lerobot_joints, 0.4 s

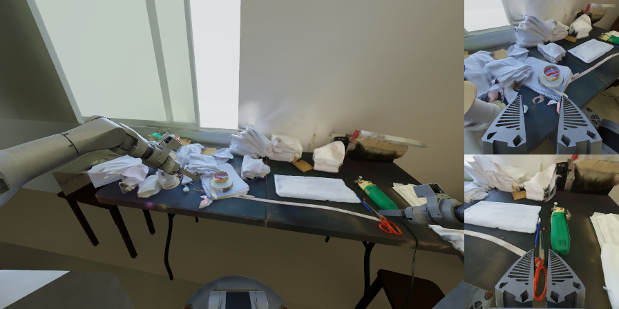R joints -89 -50 27 -78 15 -44 45, 287 -634 44, 70 5 -71, 7 -100 -1, 33. L joints 30 62 54 -93 -56 50 -26, 423 218 140, 50 -44 -74, -66 -75 0, 97. Base. Camera -238 25 592, 89 0 -46, 0 -100 0
{"right_j1.pos": -89.2, "right_j2.pos": -49.5, "right_j3.pos": 27.4, "right_j4.pos": -78.0, "right_j5.pos": 15.5, "right_j6.pos": -44.5, "right_j7.pos": 45.4, "right_grip.pos": 28, "left_j1.pos": 29.5, "left_j2.pos": 62.2, "left_j3.pos": 53.5, "left_j4.pos": -93.3, "left_j5.pos": -56.0, "left_j6.pos": 50.5, "left_j7.pos": -25.6, "left_grip.pos": 81, "forward.pos": 0.0, "left.pos": 0.0, "turn_left.pos": 0.0}

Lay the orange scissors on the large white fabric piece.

{"right_j1.pos": -85.1, "right_j2.pos": -48.4, "right_j3.pos": 23.6, "right_j4.pos": -72.3, "right_j5.pos": 14.3, "right_j6.pos": -40.3, "right_j7.pos": 44.7, "right_grip.pos": 28, "left_j1.pos": 29.5, "left_j2.pos": 62.2, "left_j3.pos": 53.5, "left_j4.pos": -93.3, "left_j5.pos": -56.0, "left_j6.pos": 50.5, "left_j7.pos": -25.6, "left_grip.pos": 82, "forward.pos": 0.0, "left.pos": 0.0, "turn_left.pos": 0.0}
